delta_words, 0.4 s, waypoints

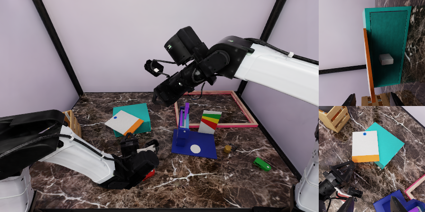R -1 282 376, -55 74 39, 58 1 81, 45. L -131 493 361, -23 14 96, 1 99 -14, 42. Camera 581, -1 65 76, 100 1 0

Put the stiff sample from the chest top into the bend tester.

R right 0 open 1 L left 6 down 3 away 36 tipaway 1 tipright 1
